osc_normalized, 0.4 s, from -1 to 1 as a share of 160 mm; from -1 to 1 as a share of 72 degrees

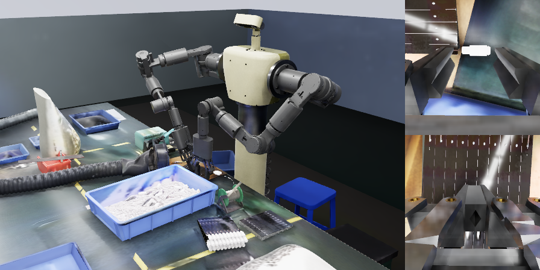R 253 -146 32, -13 36 -92, 94 35 1, 0. L 281 -12 47, -5 -10 -99, -30 95 -8, 44. Camera 1243 1419 878, -52 -78 -34, -83 56 0

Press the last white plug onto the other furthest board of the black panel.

[0.000, 0.000, 0.000, 0.000, 0.000, 0.000, 1.00, 0.138, 0.053, 0.373, -0.003, 0.015, 0.161, -0.16]
